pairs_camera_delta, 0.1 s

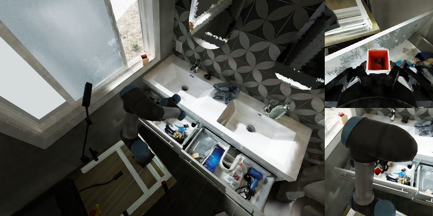R -36 86 1353, -55 59 59, -33 -80 50, 69. Camera 1109, -1 -53 -85

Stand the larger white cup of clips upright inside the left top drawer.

position x=+2 y=+36 z=+59 rotation rx=-0.1 ry=-0.1 rz=+0.0 grip=-1
